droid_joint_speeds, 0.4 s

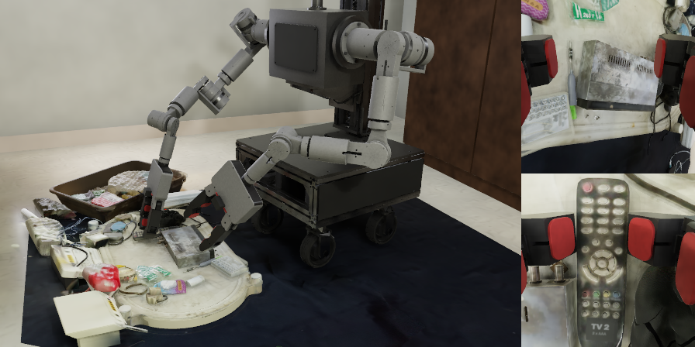R joints 137 -82 24 36 -143 52 46, 624 -352 29, 30 -7 -95, -20 -98 0, 28. L joints -100 -85 141 -90 -21 51 -56, 571 13 176, 32 -60 -73, -1 -78 63, 106. Torso joints 103. Base. Camera 1263 1441 953, -52 -78 -34, -83 55 0

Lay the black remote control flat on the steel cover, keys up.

[0.03, 0.10, 0.01, 0.27, -0.01, 0.18, 0.07, 0.82, 0.00, 0.00, 0.00, 0.00, 0.00, 0.00, 0.00, 0.00, 0.000, 0.000, 0.000, 0.000]
